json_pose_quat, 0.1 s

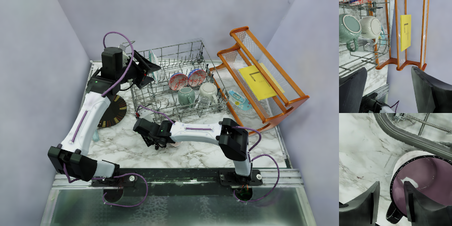R 184 130 83, 47 35 -81, 59 -81 -1, 36. L 351 101 367, 69 -61 -39, 12 -44 89, 65. Camera -166 47 948, 49 -1 -87, -1 -100 1
{"right": {"position": [0.184, 0.130, 0.083], "rotation": [0.101, -0.905, -0.293, -0.292], "gripper": 0.036}, "left": {"position": [0.351, 0.101, 0.367], "rotation": [0.470, 0.799, 0.244, 0.286], "gripper": 0.065}}

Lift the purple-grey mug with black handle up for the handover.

{"right": {"position": [0.184, 0.129, 0.077], "rotation": [0.096, -0.906, -0.293, -0.291]}, "left": {"position": [0.351, 0.099, 0.369], "rotation": [0.472, 0.798, 0.241, 0.287], "gripper": 0.066}}
